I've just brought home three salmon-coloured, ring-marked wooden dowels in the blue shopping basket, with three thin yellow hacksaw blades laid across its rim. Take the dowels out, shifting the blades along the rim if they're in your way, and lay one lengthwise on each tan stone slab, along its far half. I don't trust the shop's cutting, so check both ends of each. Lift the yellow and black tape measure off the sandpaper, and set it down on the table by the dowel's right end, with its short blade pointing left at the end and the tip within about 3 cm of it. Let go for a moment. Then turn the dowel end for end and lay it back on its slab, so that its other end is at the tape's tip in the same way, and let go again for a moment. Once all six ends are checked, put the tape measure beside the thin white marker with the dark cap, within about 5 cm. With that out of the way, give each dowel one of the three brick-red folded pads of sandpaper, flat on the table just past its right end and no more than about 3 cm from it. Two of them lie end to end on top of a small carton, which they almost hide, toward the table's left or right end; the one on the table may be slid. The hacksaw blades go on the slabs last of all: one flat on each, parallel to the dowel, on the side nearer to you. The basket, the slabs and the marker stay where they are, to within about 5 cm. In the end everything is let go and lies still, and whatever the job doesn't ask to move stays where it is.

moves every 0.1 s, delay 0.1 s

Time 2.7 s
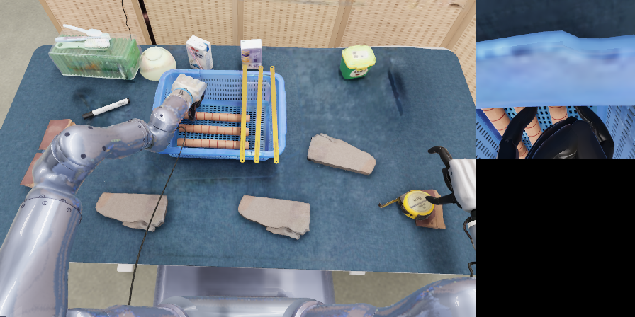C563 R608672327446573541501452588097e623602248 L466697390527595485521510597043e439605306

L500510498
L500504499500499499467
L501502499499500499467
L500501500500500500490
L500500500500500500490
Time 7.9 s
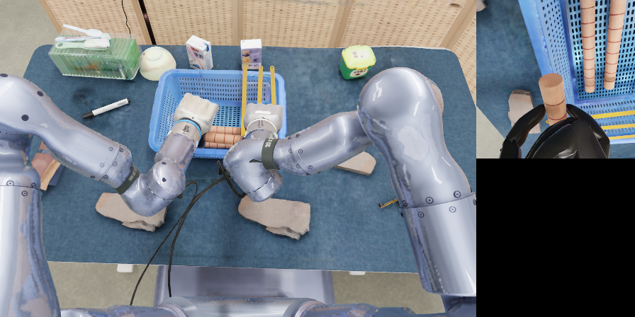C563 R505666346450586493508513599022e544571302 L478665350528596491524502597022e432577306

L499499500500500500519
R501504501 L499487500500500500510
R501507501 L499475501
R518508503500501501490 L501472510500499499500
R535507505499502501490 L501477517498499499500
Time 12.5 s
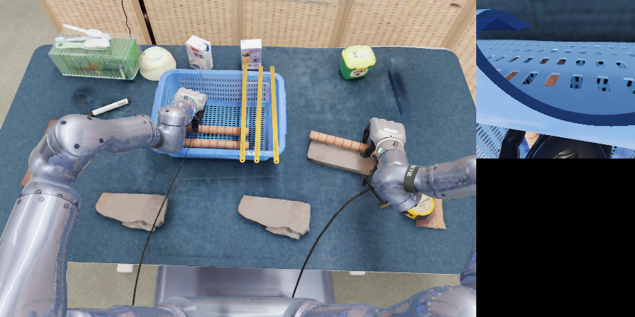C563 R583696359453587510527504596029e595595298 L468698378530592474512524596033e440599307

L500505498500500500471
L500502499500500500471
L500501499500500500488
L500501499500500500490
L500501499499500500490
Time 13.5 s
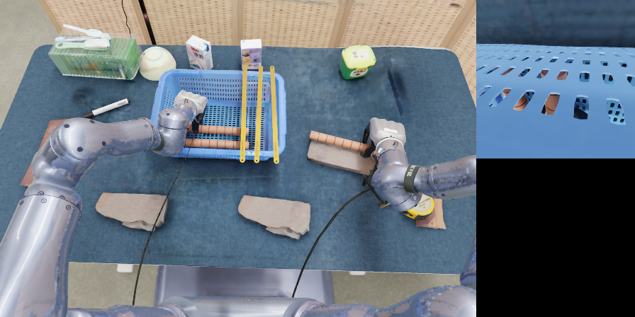C563 R583696359453587510527504596029e595594298 L468700378531591473512524596022e440600307

R500489500 L500491500
R500477501 L500481500
R488469500498499501500 L497470499503502504490
R476468496496499501500 L495465498505505507490
R458467493495498501505 L494463492507510511490
R449466491495498500505 L492461489509512513490
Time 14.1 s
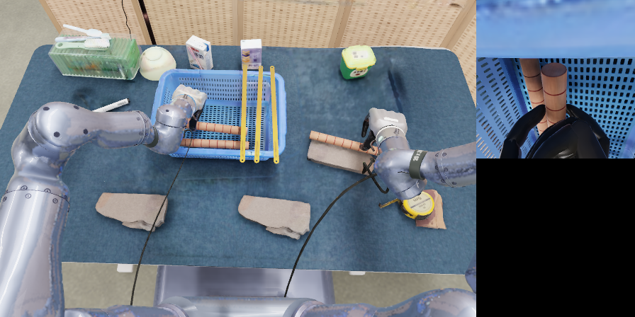C563 R577684358453588506526507596029e592583298 L467690375523594475515522596022e436591307

R443465491495499500505 L486464487510512512490
R444466490495499500500 L481466487510510509490
R443467489496500500505 L477468486509507503490
R444467488496500500500 L479468485508505498490
R444469488496500500500 L491471484506502494490
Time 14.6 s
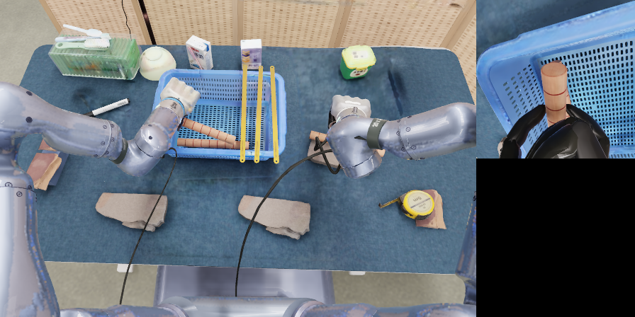C563 R550667353454589498524515596032e575568301 L460674367508599487530510595022e427579305

R445471487497501500500 L503475484506500490490
R443477485498501499500 L521483481506500489490
R440482484497501499500 L529490478506500490490
R443494484 L540495477506502490490
R448503484498501499500 L540497478506501491490
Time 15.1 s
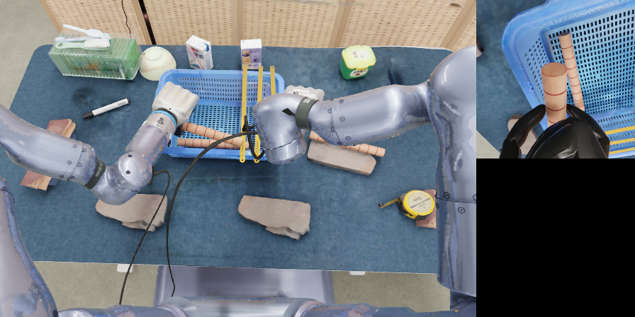C563 R522654348454589494526519595032e554563300 L467665357524597497531495595022e419580303

R459508485 L534497481505501492490
R466506488 L530497484504501493490
R483504493 L516497493502500496490
R494503497 L507498498
L500497502
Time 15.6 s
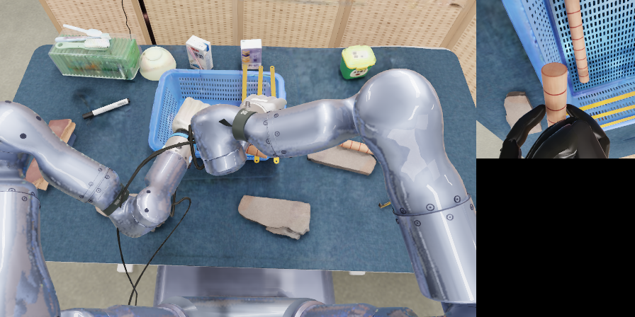C563 R505656344455589493527520594032e539567299 L480665349534594501532487594022e424589305

L500497502
L500498502
L500497503
L500498502
L500498502
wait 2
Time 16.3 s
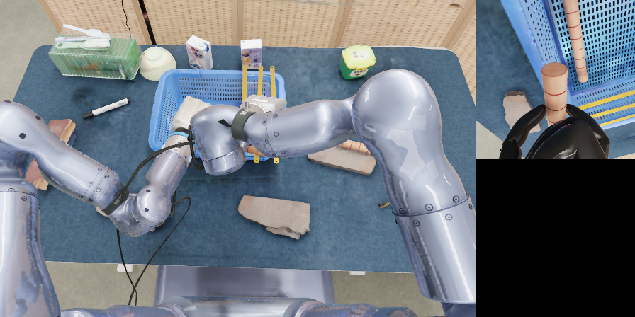C563 R505656344455589493527521594032e539568299 L480665349534594502531486594022e424589305

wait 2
R499507498
R498515496
R499519495
R499518495
R499513497
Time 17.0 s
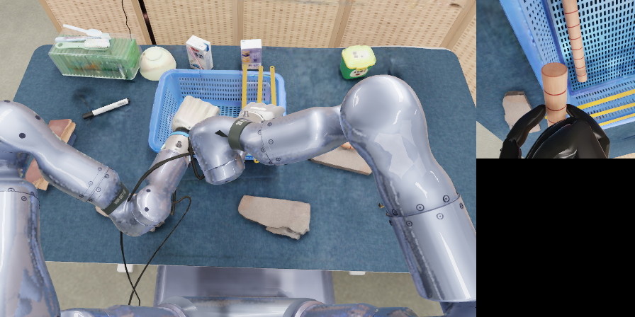C563 R505661342455589494527520594032e537571300 L480664349534594502531486594022e424589305

R499509498
R499504500500500500471
R499502500500500500471
R500500500500500500489
R500500500500500500490
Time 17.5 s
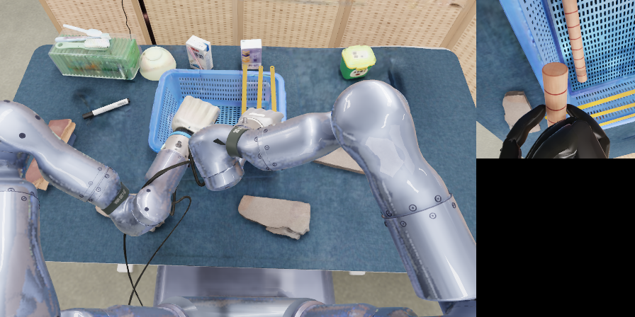C563 R505665342456589493527521594022e536573300 L480664349534594502531486594022e424589305

R500500500500500500490
R500500500500500500490
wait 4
L500500500501500500519
L500500500501500500519
R500503500 L500489498500500500510
R500507500 L498479495
R513509493498498501490 L495469501498500500500
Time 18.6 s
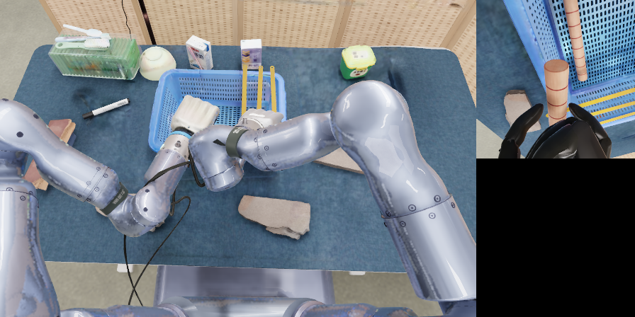C563 R505665341456589493527521594022e537573300 L480662349534594502531486594029e424587305

R526510486496496502490 L490469505496499500500
R540508477496496501490 L491493516495496501506
R545506471497495501490 L494520523493494502506
R546514468496494500490 L497543525492492502506
R544521470497494500490 L499552525493491502500
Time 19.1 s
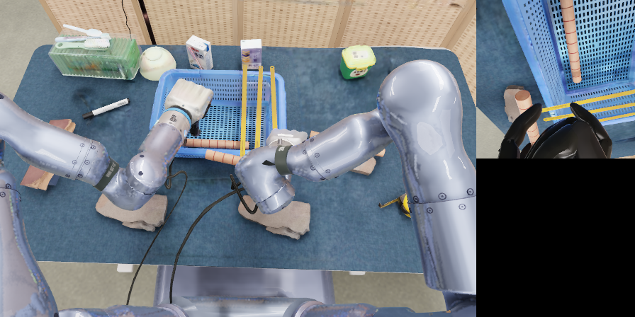C563 R520671330454588484520527594022e549572304 L476660356533594496525495597032e423579304

R535530471497495500490 L499557521493491502500
R528535474498496499490 L499555518493492502500
R517538480498497499490 L498547512494493502500
R511538486499497498490 L499540507495494502500
R505532494 L500529504497496501500
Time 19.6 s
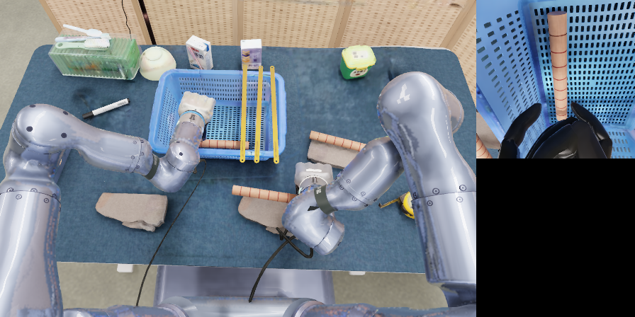C563 R534687317456587478514531594022e556583307 L476684365531595490511507599033e433594307

R502527497 L500521502498497501500
R501516500 L499512501
R500509500 L500507500
R500503501 L499503500
L499502499
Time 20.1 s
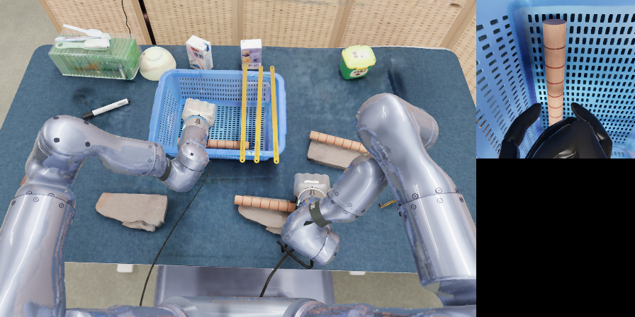C563 R535696316457587478513531594021e554593308 L476691366531595489507509599033e437599307

hold
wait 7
R500500500500500501519
R500500501500500501519
R500500501500500500510
hold
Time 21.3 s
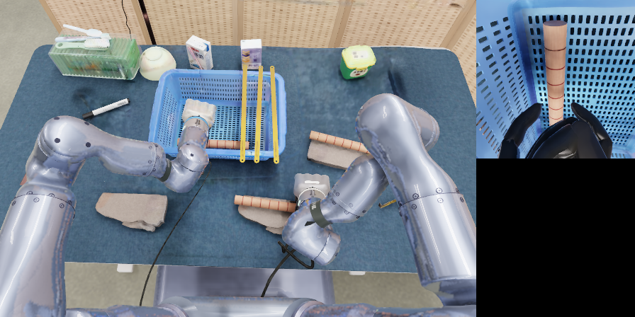C563 R535696316456587477513531594028e554593308 L475692366530595489507509599033e437600307

hold
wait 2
L500508499
L500516499
L500519497
L500518498
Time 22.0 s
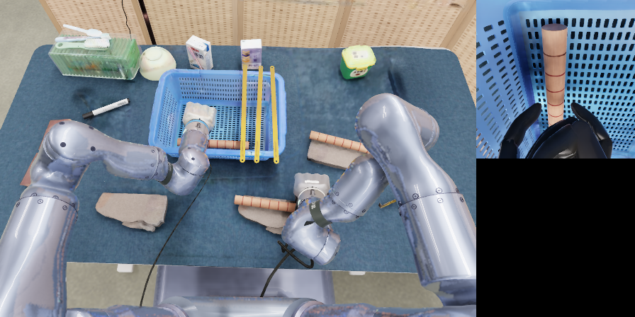C563 R535696316457587478513531594028e554593308 L475695366530595489507509599034e438602306

L500513499
L500509499
L501504500499500499470
L501502500499500499470
L500500501500500500487
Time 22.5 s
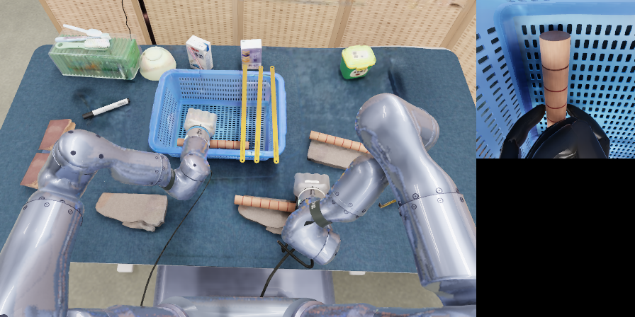C563 R535696316457587478513531594028e554593308 L475700365530595488507510599022e439606305

L500500501500499500490
L500500500500499500490
L500500500500500500490
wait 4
R501489503 L500490500
R501477507 L500480500
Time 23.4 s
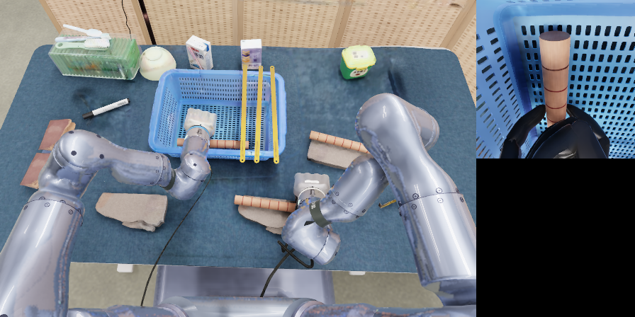C563 R535696316457587477513531594029e555591308 L475700365530595488507510599022e440605305

R512477511499498500505 L498468502501500506490
R522483512497495501505 L497464501502500512490
R542492515496491500522 L489456496502501516490
R554497517496487499521 L479450491502501519490
R560499512498487499528 L465449487502499509490
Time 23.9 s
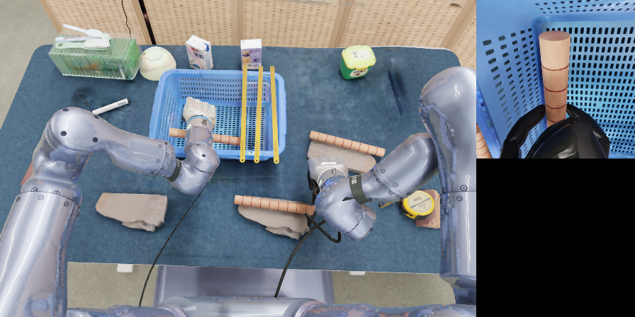C563 R546688322461587469502534594043e572579305 L471684363512599488507511599022e440594307

R557498507500488499520 L459454482501498497490
R552499500502489499523 L450468478501498491490
R547499498504489499516 L453478476501499488490
R546499495506489498523 L453495466501501489490
R547498493508490498517 L452506461502502490490
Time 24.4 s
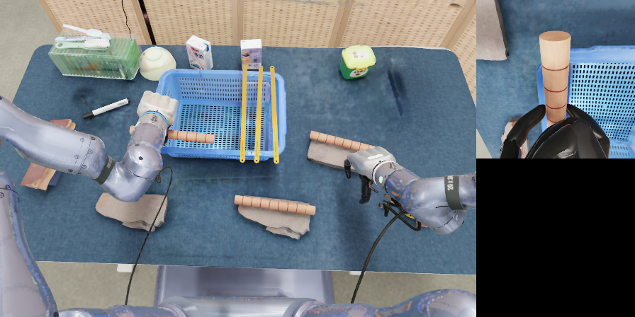C563 R572686325470589465482530594078e599572290 L452668352521597491507508599022e418579301

R546498491509491498511 L455522456501502493490
R545499490509491497505 L457529458501501496490
R542501490510491497500 L462533457502499498490
R542502489511491497500 L466534456502498499490
R540503489511492497500 L475535461502497499490
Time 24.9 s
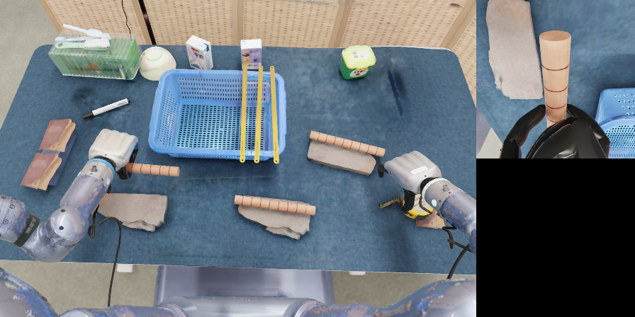C563 R593685322478595477467515593089e615575271 L431679333531595494510503599022e394587285

R538503490511493497500 L479537468503496500490
R529503490509494498500 L488534481502497500490
R522503491507495499500 L494532490
R512502495504497500500 L499519499
R506503496 L500511499
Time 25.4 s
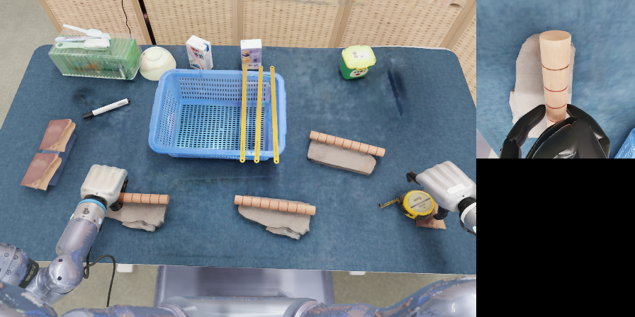C563 R609686318484598491459501591089e621581260 L424695322531595498506500600022e389604274

R500502498 L500503501
R499502498
R498501498
R498501498
R498501498
R499501498
hold
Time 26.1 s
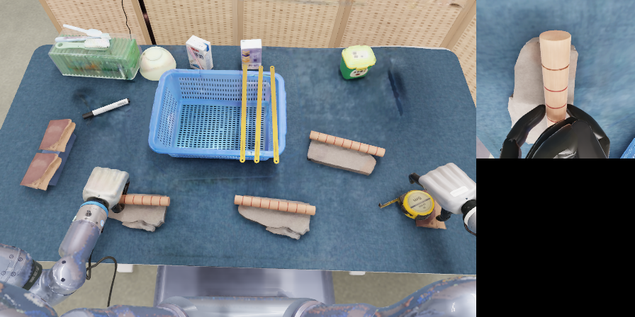C563 R610686318484598492458501591089e621582260 L424696322531595498506500600022e389605274

hold
hold
hold
L500499500500500500519
L500499500500500500519
L500499500500500500512
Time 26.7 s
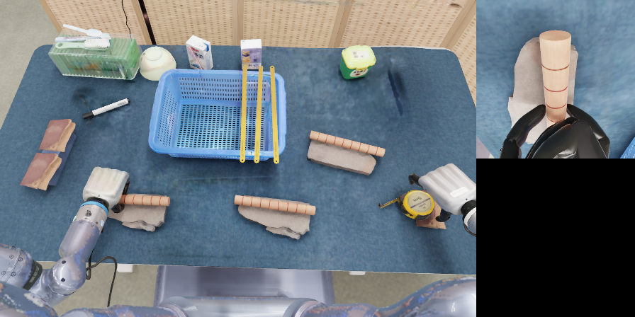C563 R610686317484598492458501591089e621582260 L424696322531595498506500600025e389605274

hold
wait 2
R500507500
R500514500
R500517500
R501515501
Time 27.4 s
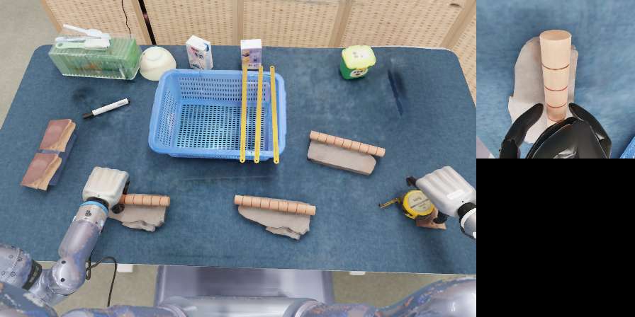C563 R610690317484598491458501591089e621585260 L424696322531595498506500600029e389605274

R501514502
R501513501
R500510501
R501508501
R501504502501500500460
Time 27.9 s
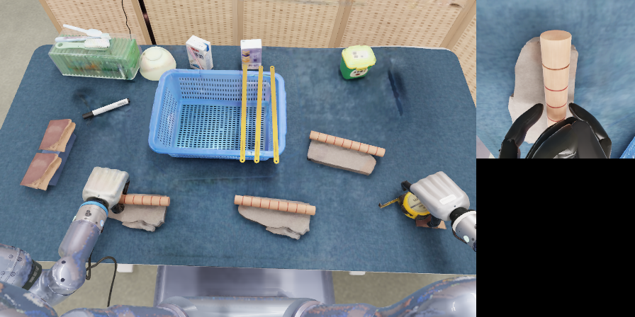C563 R610696317484598491458501591089e622592260 L424696322531595498506500600029e389605274

R501501501501500500460
R501499501500500500478
R501499501500500499482
R501499501500500499481
R501499501500500500481
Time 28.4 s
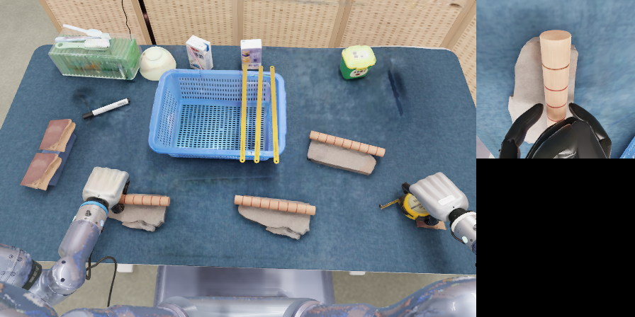C563 R610697317484598492458501591073e622593260 L424696322531595498506500600029e389605274

hold
R501499501
hold
hold
hold
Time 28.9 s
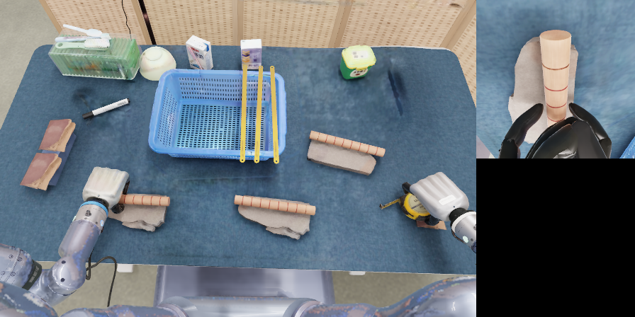C563 R610697317484598492458501591073e622592260 L424696322531595498506500600029e389604274

R500490501 L499488500
R500480501 L499475500
R506479508501506499490 L494469507502500499500
R510484513501512499490 L490470511502500498500
R515490522501520500490 L482471517504501498500
R519494528501525500490 L478470522505501497500
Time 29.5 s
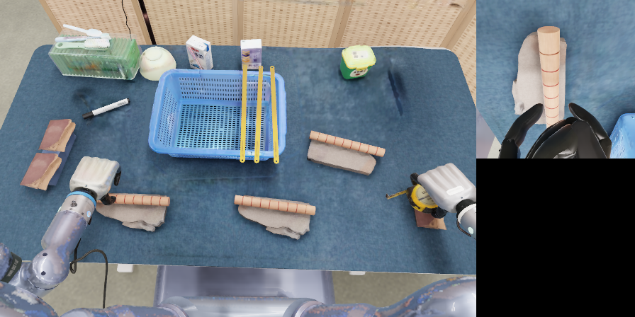C563 R613689321485599494468501595073e621586261 L422684325534594500506498600029e387593274

R519496530501527501490 L474472522506501497500
R516497529500526502490 L474472521506502497500
R504497530500522503490 L475475518505502498500
R493498532500518503490 L475476517505502498500
R485507524500511503490 L481483513504501498500
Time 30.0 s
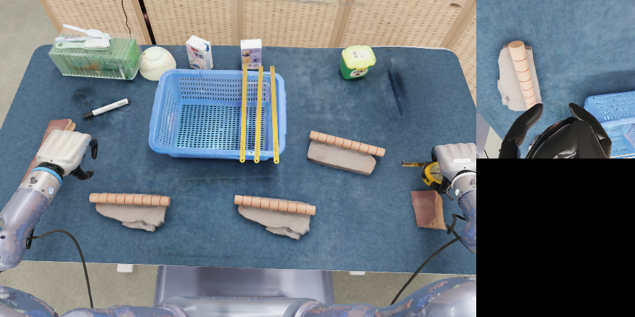C563 R621687335484599501510501599073e618588270 L411670336542591508508487599029e385577269

R484513517501506502490 L485488509503501500500
R490522507 L491491506
R495526504 L491492506502501500500
R499520500 L494495504
R500511499 L496498501
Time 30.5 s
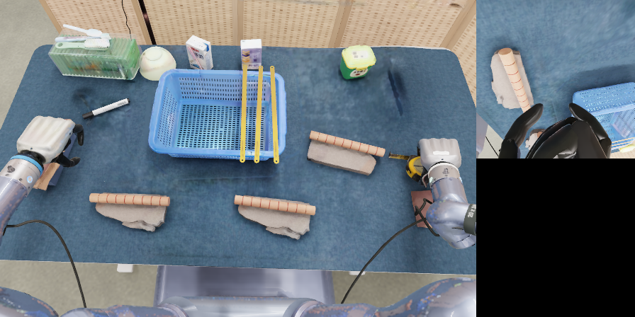C563 R617695341482598503518500598073e614596278 L406664340543589512510482598029e385572266

R500504500
R500502500
hold
hold
hold
R500500499500501500528
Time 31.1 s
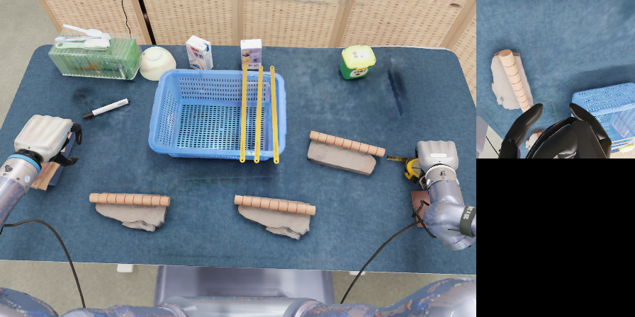C563 R617697342482598503518500598073e614598278 L405664340543589512510482598029e385572266

R500500499500501500528
R500500500500500500517
R499500500499500500505
hold
hold
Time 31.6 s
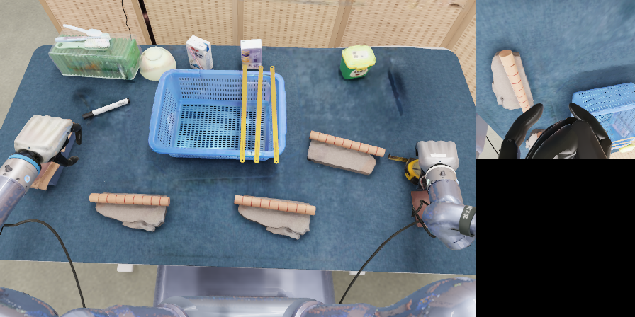C563 R617697341482598503518500598089e614598278 L405664340543589512510482598029e385572266

hold
hold
R500485500
R500470500
R496467504
R491474506
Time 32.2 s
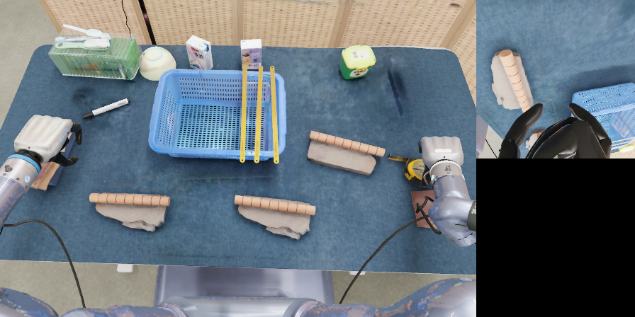C563 R616690341482598502518501598089e613593279 L405664340543589512510482598029e385572266

R468488517498503498473
R449496527497506496473
R432503530498505498461
R437504527499505497476
R442505523499505496490
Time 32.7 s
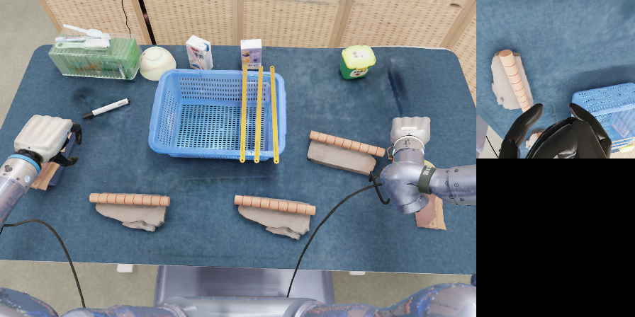C563 R597686352488599500525503597046e600593294 L405664340543589512510482598030e385572266

R443505522500505496500
R452505517500504497500
R461505513500503497500
R480503506
R491502501
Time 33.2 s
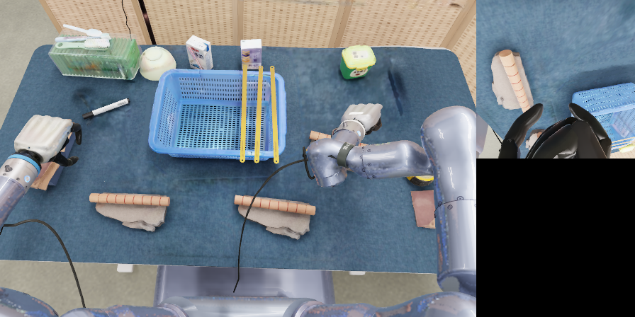C563 R574687362494600501532501595040e577602305 L405664340543589512510482598030e385572266

hold
hold
hold
R501508499
R501516499
R500521498
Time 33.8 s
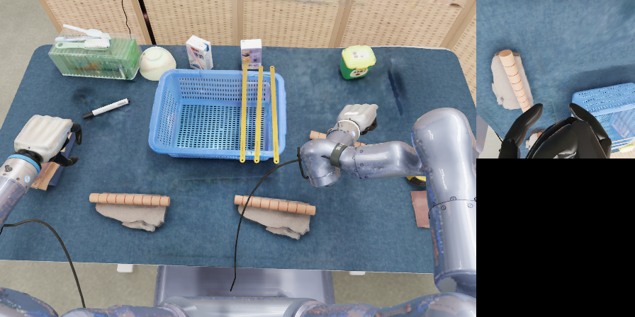C563 R574689362495600501533501595040e575604306 L405664340543589512510482598030e385572266

R500520498
R500515499
R500510499
R500505500500500500468
R500502499500500500468
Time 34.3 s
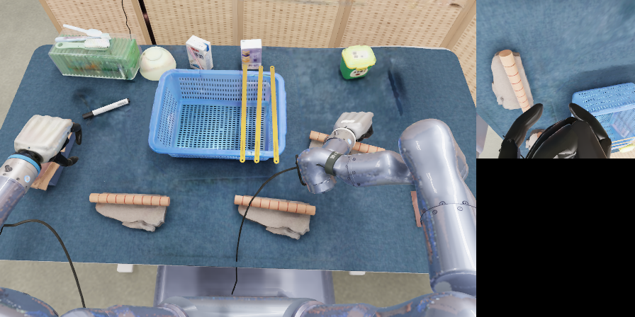C563 R573696362495600501533501595030e573610305 L405664340543589512510482598030e385572266

R500501500500500500491
R500501500500500500491
R500501500500500500490
hold
hold
hold
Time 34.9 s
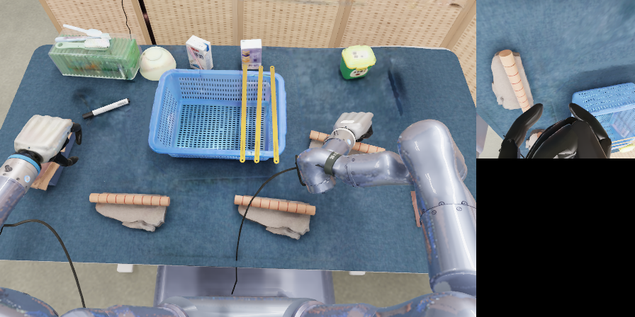C563 R573696362495600501533501595021e574609305 L405664340543589512510482598030e385572266

hold
R500490499
R500479499499499500490
R502476500500488501490
R503481501500478502490
R506489497499472501490
R506491497499469501490
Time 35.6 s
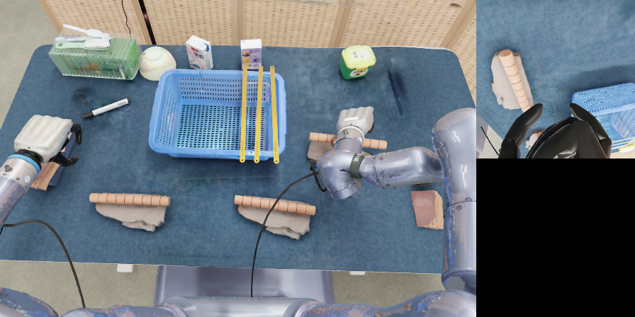C563 R572690361492600497511504599021e584601303 L405664340543589512510482598030e385572266

R505494495499468500490
R506495495500468500490
R504496494500470499490
R506497494500473498490
R504496495501477498490
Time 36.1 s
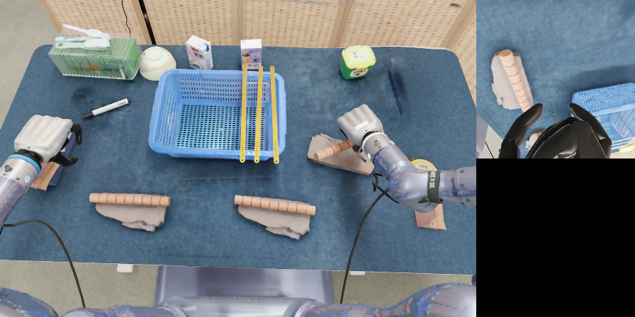C563 R572688358493599492458504590021e603591291 L405664340543589512510482598030e385572266

R504496495501479497490
R502497496501481498490
R503497498502483497490
R503497498502483496490
R501496498502481497490
